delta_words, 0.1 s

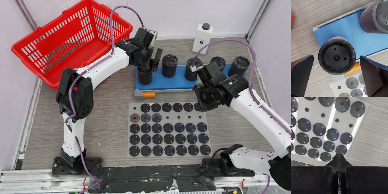R 205 777 396, -13 91 39, 94 0 33, 0. L -20 799 627, 22 78 58, 93 1 -36, 86. Camera 945, -2 87 50, 100 2 0

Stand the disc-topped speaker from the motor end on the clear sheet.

R right 0 L up 1 away 1 tipaway 0 open 2
